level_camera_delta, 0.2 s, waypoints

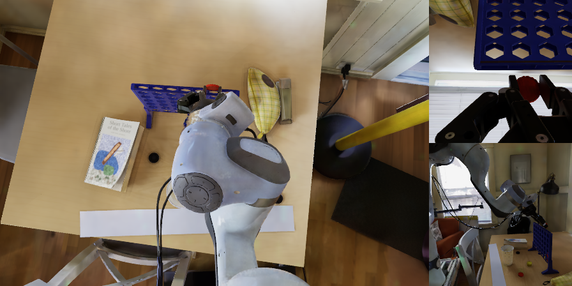R -7 692 231, 5 74 67, -100 1 7, 30. Camera 968, 0 99 16, 100 0 0

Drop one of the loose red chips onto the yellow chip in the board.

R503512500499500501470
